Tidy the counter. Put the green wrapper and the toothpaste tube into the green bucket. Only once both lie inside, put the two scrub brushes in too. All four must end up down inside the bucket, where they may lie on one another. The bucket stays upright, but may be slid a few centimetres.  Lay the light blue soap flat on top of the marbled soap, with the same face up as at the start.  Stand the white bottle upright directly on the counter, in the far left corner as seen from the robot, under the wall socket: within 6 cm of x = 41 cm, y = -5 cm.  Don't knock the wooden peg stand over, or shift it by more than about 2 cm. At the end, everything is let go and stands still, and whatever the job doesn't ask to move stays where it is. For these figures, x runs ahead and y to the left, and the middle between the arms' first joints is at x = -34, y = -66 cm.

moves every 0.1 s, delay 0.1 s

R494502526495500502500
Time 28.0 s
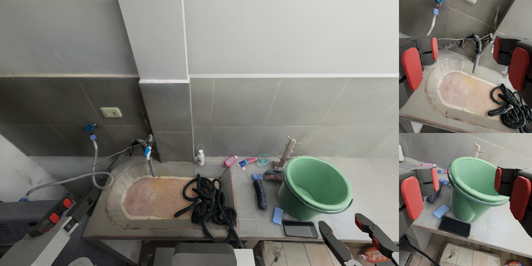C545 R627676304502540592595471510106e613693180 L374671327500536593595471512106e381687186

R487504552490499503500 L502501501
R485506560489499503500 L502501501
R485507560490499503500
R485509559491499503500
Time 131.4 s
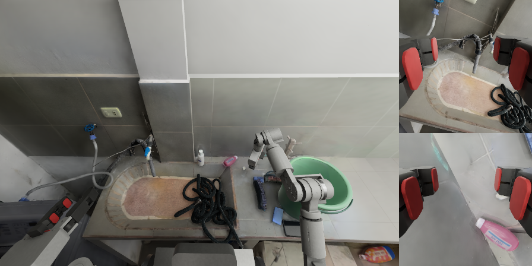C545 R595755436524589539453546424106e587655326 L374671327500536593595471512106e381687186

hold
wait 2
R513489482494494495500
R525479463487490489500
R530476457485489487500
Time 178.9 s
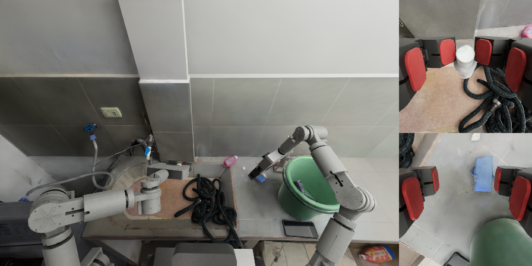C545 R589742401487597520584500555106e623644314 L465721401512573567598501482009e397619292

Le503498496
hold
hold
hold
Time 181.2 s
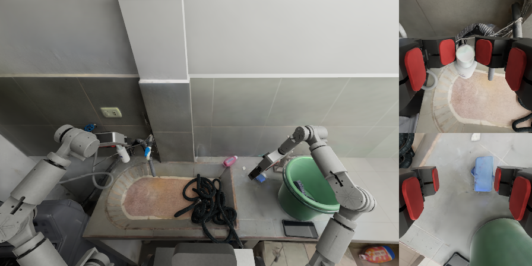C545 R589742401487597520584500555106e623644314 L380686415492579560600504509008e369625289

L456499543500497500500
L460511542501497500500
L464521540503497500500
L474524530502498501500
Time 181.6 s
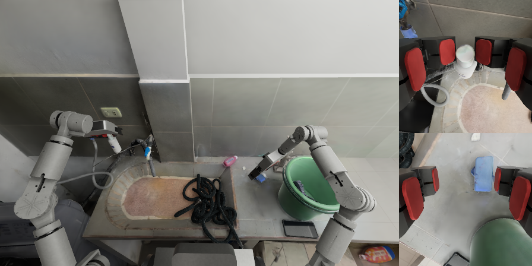C545 R589742401487597520584500555106e623644314 L362688434489578561599504513008e374630303

L483524520501498501500e501509513
L493514510
L500503503
hold
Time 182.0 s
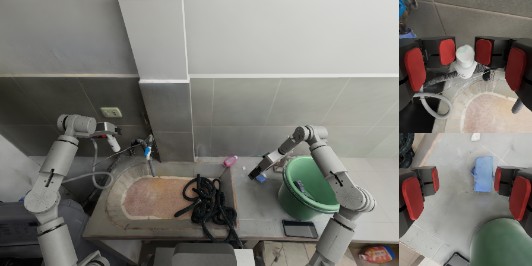C545 R589742401487597520584500555106e623644314 L355696441487577562599504516008e373633308

hold
hold
L495510508499500500500
L490519515498500499500
L486536521499500499500
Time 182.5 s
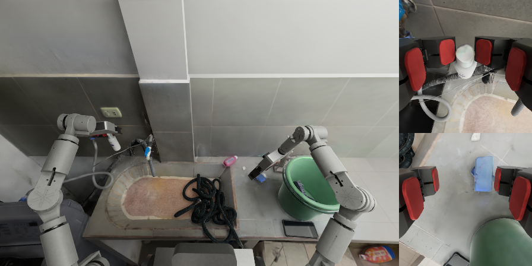C545 R589742401487597520584500555106e623644314 L354697444487577562599504515008e374635311

L482549526501500501500
L482552521502499501500
L483553514503497501500e483508497
L487548507501496500500
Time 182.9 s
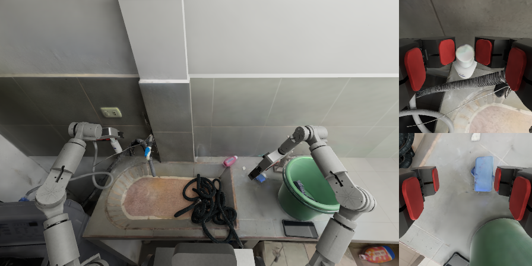C545 R589742401487597520584500555106e623644314 L347718453486577563599505516008e370642316

L491541504500496498500
L492533502500497498500
L493529501499497498500
L494524500499497498500e505507509
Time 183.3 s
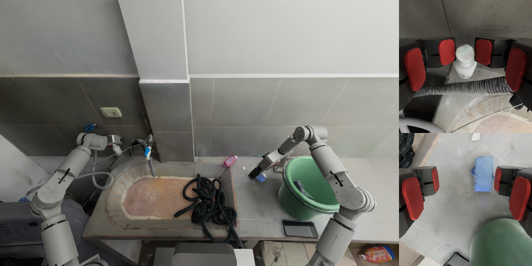C545 R589742401487597520584500555106e623644314 L343734455484577562598503521008e367646318

L495520500499497498500
L498516500499497498500
L498513500
L499511500
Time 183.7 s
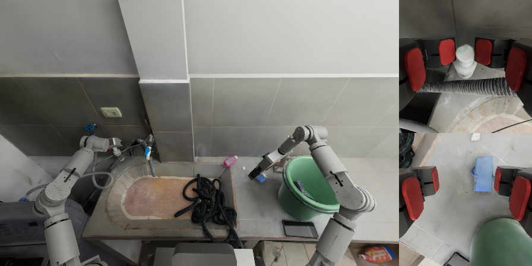C545 R589742401487597520584500555106e623644314 L341743454484578560597501525008e368648320

L500509500
L499505500
hold
hold
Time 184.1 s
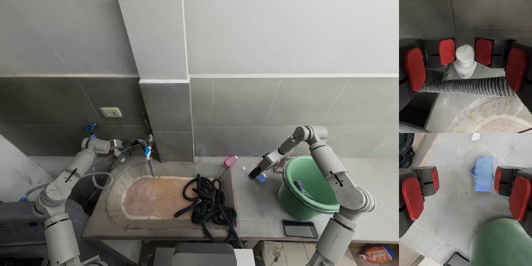C545 R589742401487597520584500555106e623644314 L342746454484578560597501525008e368649320

hold
L501495496500500500540
L502491492500500500540
L503489491500499500540
L503489490500499500539
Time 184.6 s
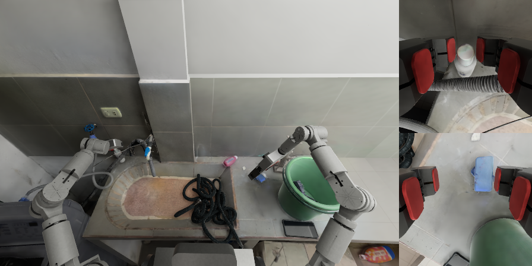C545 R589742401487597520584500555106e623644314 L342743453484578560597501525056e367646318

L503487490500500500516
L503486490
L503484488
L505482487500500500507
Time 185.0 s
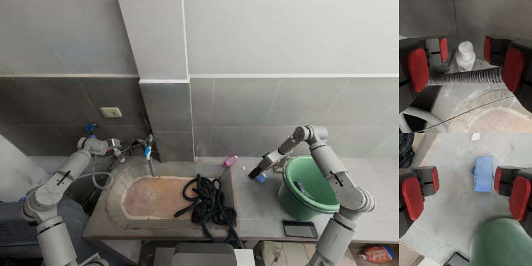C545 R589742401487597520584500555106e623644314 L343738448483578560597501525080e367642314

L505481487
L504481486
L506473479500500500505e505481478
L509465472e506477471
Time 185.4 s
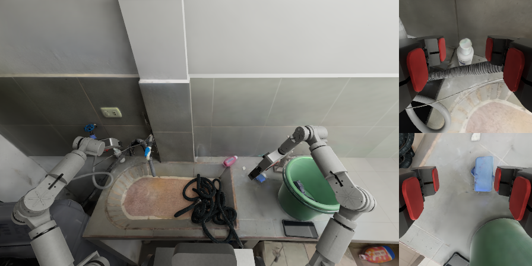C545 R589742401487597520584500555106e623644314 L345730441483578560597501526083e367636306

L513460464
L513458459
L512464463500500500506
L511470468
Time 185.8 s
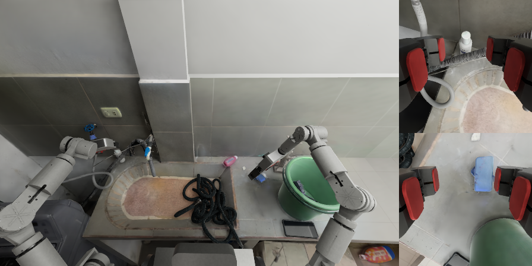C545 R589742401487597520584500555106e623644314 L350713426483578560597501525083e368627292

L506484483
L501496496500500500505
L500500500500500500505
hold
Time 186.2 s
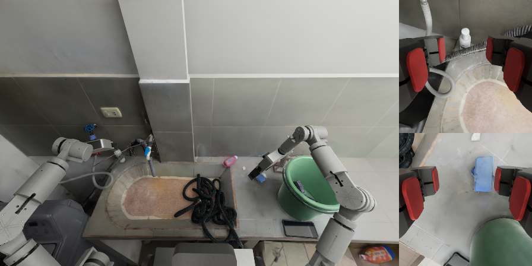C545 R589742401487597520584500555106e623644314 L352708420484578560597501526080e368624285

hold
L500500500500500500507
hold
hold
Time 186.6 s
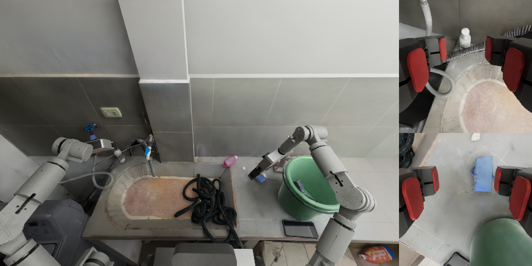C545 R589742401487597520584500555106e623644314 L352708420484578560597501526076e368624285

L500500500500500500505
hold
hold
hold
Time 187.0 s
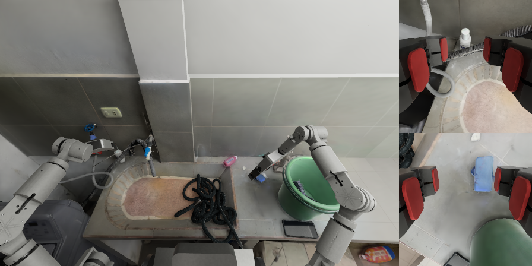C545 R589742401487597520584500555106e623644314 L352708420484578560597501525073e368624285

L500500500500500500509
hold
hold
L500500500500500500505
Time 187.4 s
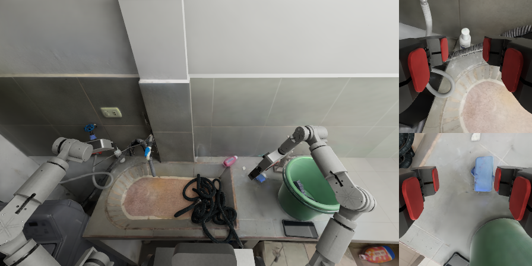C545 R589742401487597520584500555106e623644314 L352708420484578560597501526077e368624285

hold
hold
hold
L500500499500500500508
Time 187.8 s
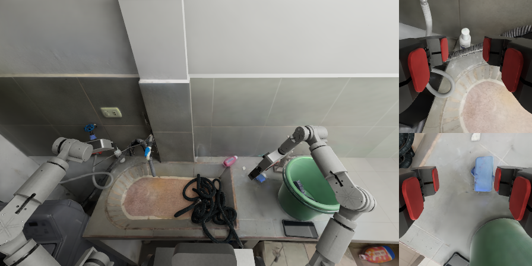C545 R589742401487597520584500555106e623644314 L352708420484578560597501525072e368624285

hold
hold
L500500500500500500505
hold
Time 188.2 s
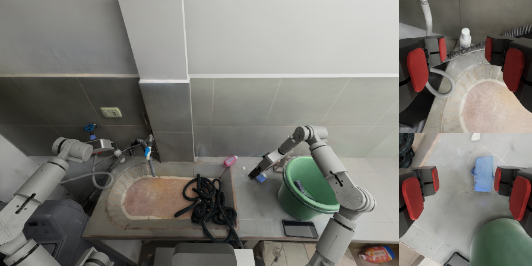C545 R589742401487597520584500555106e623644314 L352708420484578560597501526083e368624285

hold
hold
L500500500500500500509
hold
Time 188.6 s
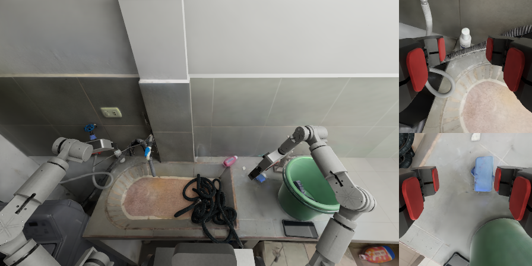C545 R589742401487597520584500555106e623644314 L352708420483578560597501526084e368624285

hold
L500500500500500500505
L500500500500500500506
hold
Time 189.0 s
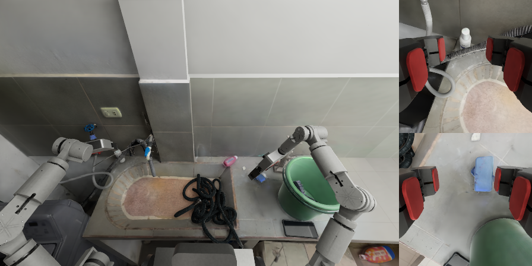C545 R589742401487597520584500555106e623644314 L352708420483578560597501526082e368624285

hold
L500500500500500500509
hold
hold
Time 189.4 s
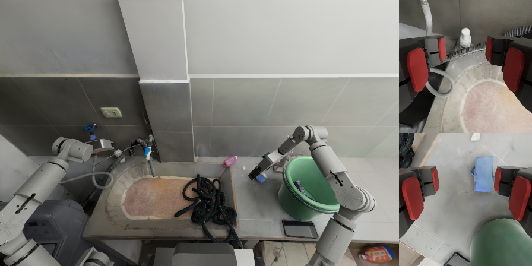C545 R589742401487597520584500555106e623644314 L352708420483578560597501526078e368624285

L500500500500500500505
L500500500500500500505
hold
hold
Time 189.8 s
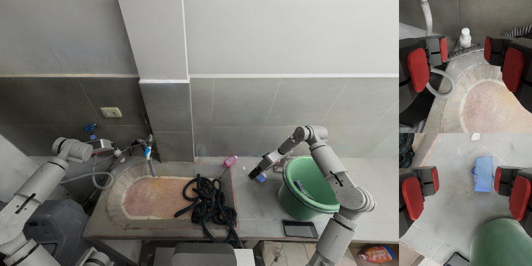C545 R589742401487597520584500555106e623644314 L352708420483578560597501526075e368624285

L500500500500500500508
hold
hold
hold
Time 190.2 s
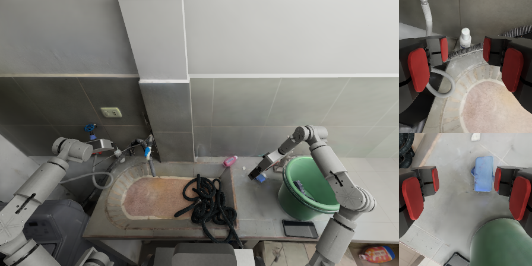C545 R589742401487597520584500555106e623644314 L352708420483578560597501526075e368624285

L500500500500500500507
hold
hold
L500500500500500500508
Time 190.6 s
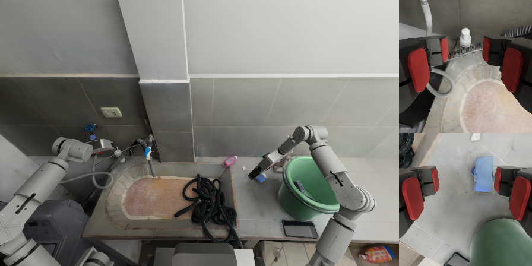C545 R589742401487597520584500555106e623644314 L352708420484578560597501526078e368624285

hold
hold
hold
L500500500500500500506
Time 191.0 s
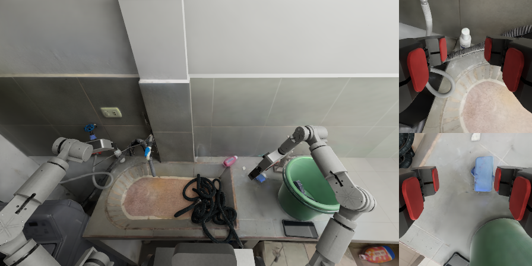C545 R589742401487597520584500555106e623644314 L352708420484578560597501526081e368624285

hold
hold
L500500500500500500508
hold
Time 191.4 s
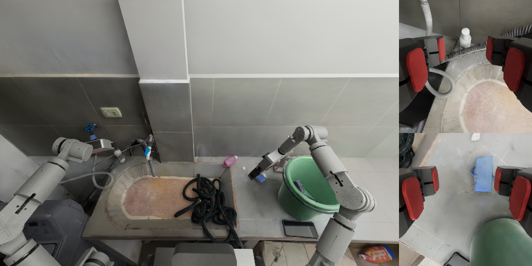C545 R589742401487597520584500555106e623644314 L352708420484578560597501526084e368624285

hold
hold
L500500500500500500507
hold
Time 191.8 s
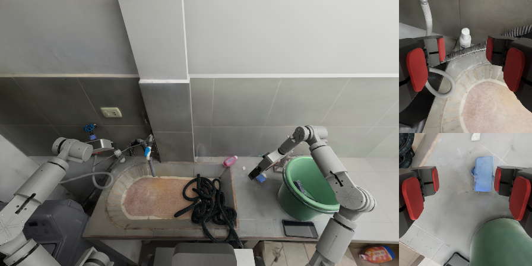C545 R589742401487597520584500555106e623644314 L352708420484578560597501526081e368624285

hold
L500500500500500500507
hold
hold
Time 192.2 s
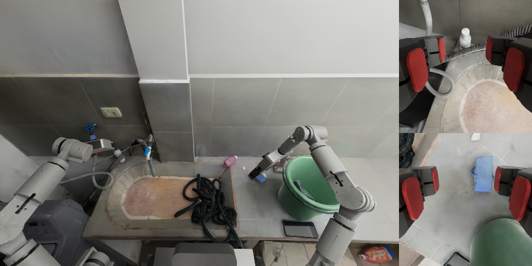C545 R589742401487597520584500555106e623644314 L352708420484578560597501526078e368624285

L500500500500500500505
L500500500500500500506
hold
hold
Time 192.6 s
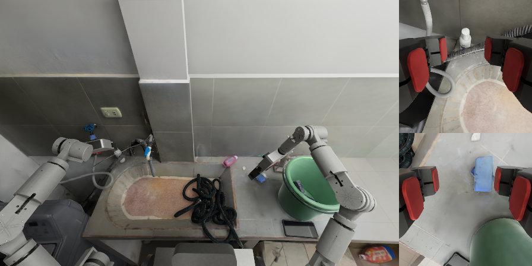C545 R589742401487597520584500555106e623644314 L352708420484578560597501526075e368624285

L500500500500500500509
hold
hold
hold
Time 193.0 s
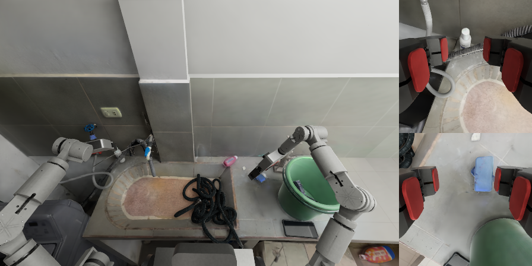C545 R589742401487597520584500555106e623644314 L352708420484578560597501526076e368624285

L500500500500500500506
hold
hold
L500500500500500500508
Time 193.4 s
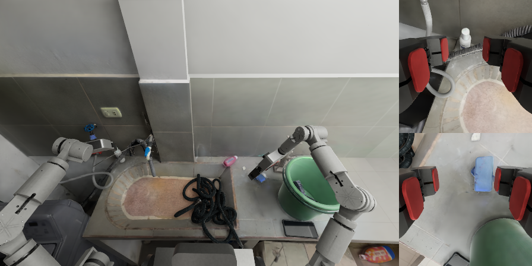C545 R589742401487597520584500555106e623644314 L352708420484578560597501526078e368624285

hold
hold
hold
L500500500500500500506
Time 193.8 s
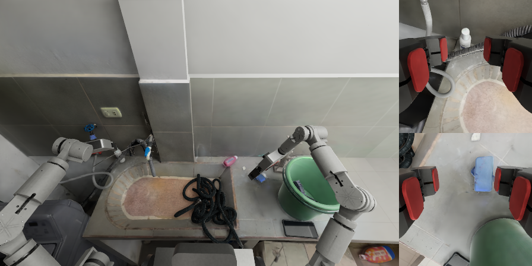C545 R589742401487597520584500555106e623644314 L352708420484578560597501526075e368624285

hold
hold
L500500500500500500506
L500500500500500500505
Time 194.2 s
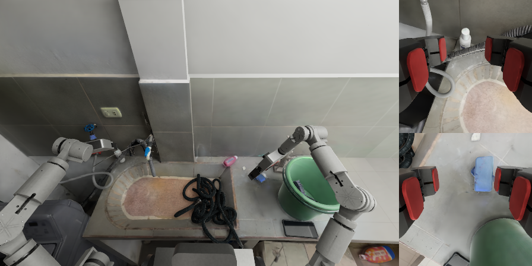C545 R589742401487597520584500555106e623644314 L352708420484578560597501526082e368624285

hold
hold
L500500501500500500507
hold
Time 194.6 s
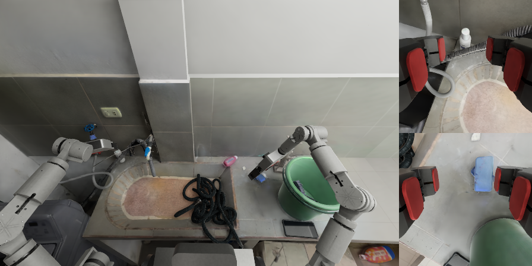C545 R589742401487597520584500555106e623644314 L352708420484578560597501526083e368624285

hold
L500500500500500500506
hold
hold
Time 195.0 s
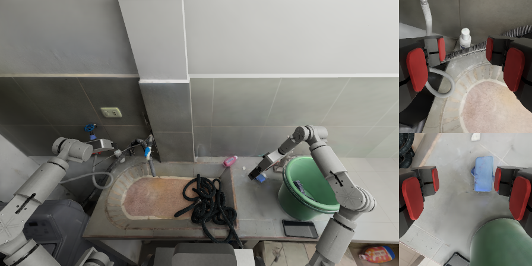C545 R589742401487597520584500555106e623644314 L352708420484578560597501526080e368624285

hold
L500499500500500500506
hold
hold
